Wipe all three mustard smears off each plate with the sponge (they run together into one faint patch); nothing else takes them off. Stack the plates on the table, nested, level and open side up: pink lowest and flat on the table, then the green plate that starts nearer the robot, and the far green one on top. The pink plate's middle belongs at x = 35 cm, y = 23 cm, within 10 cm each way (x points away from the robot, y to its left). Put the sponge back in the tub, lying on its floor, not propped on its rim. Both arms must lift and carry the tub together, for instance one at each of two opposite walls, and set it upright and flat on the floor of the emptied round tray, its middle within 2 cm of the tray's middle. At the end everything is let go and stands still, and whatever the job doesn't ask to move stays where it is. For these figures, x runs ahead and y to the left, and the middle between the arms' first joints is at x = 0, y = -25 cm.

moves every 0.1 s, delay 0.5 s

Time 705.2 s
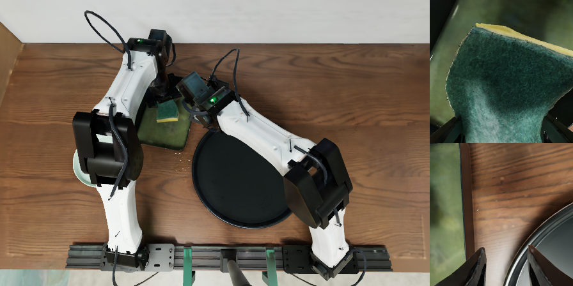C570 R497675338495590543597515479031 L461677349497600506592500539053

L499533491495500500490
L499527490494500500490
L499524490494500500525
L499523491494500500525
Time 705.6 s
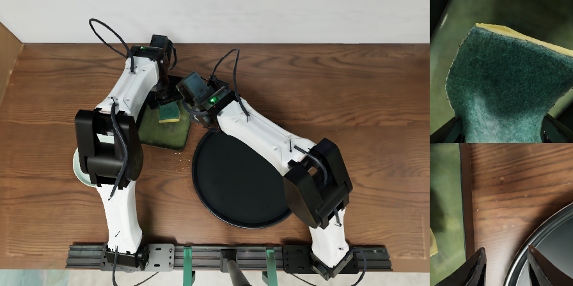C570 R497675338495590543597515479031 L462684350498599510592498539053

L499523491494500500515
L499523491494500500500
L499521492495500500500
L500516494496500500500
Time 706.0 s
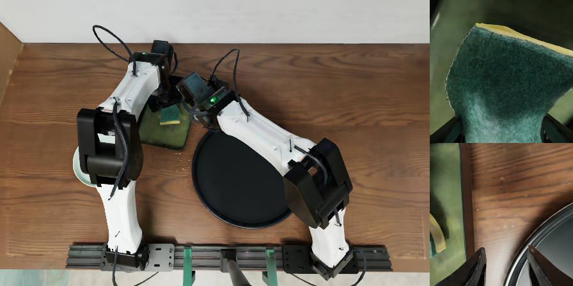C570 R497675338495590543597515479031 L462686350498599511592498539062

L500496497
L500477500
L500454502
L500434510505501499500
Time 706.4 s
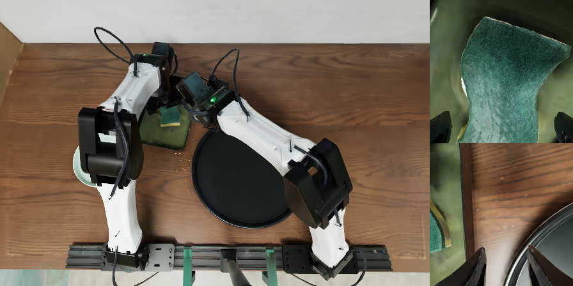C570 R497675338495590543597515479031 L461690349497600508592499539076

L491439516509508496492
L482452518513515494492
R493501504 L472469515513522492484
R486503508 L466479513513526491486
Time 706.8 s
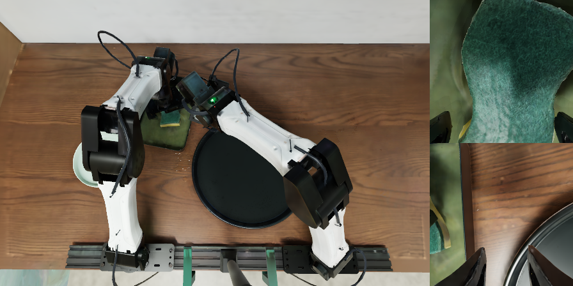C570 R497675338495590543597515479031 L461688345497600500592503539076

R473505515 L466488508512531491484
R463511519 L468493507512534491487
R466517516 L472492507512534491484
R468517511 L475490508512533491488
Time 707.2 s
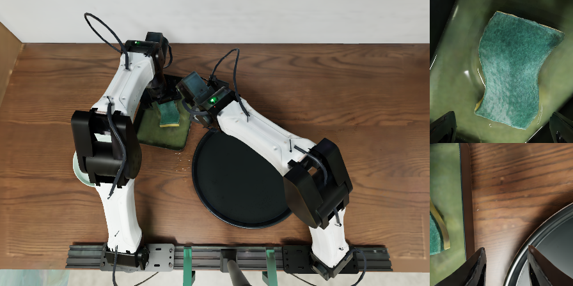C570 R497675338495590543597515479031 L456678350500600508595497530063

R477511505 L487489506510525493494
R484508502 L497490506508516495500
R490508499 L503491506506509497500
R492509498 L505491505504505497500
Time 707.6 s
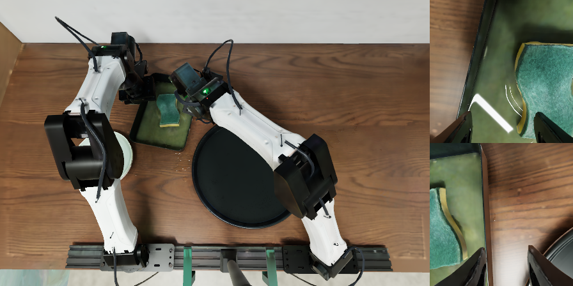C570 R490675345495590544596516478031 L443680352512598515599487503040

R492510497 L503492504503503498500
R492510497 L502492504503502498500
R494509497 L501492504503501499500
R497506499 L500493504
